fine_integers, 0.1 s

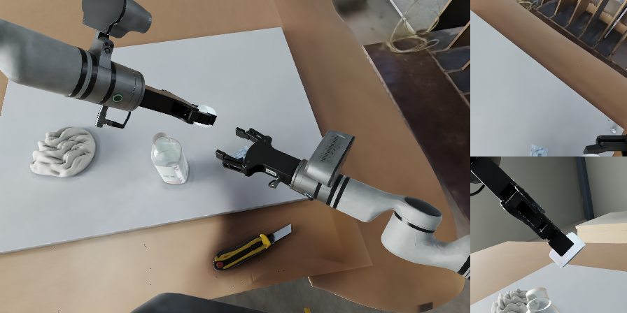R 396 68 219, 37 91 -17, 90 -40 -16, 62. L 407 127 291, 37 -53 -77, -53 -80 29, 36. Camera 128 17 708, 44 8 -89, 17 -99 0
39552,6816,21872,-16872,-9504,-12705,6206,40734,12726,29085,25161,-6234,7114,3645

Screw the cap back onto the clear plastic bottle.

38256,9992,20726,-16914,-10323,-12856,6280,40733,12722,29079,25161,-6233,7110,2214
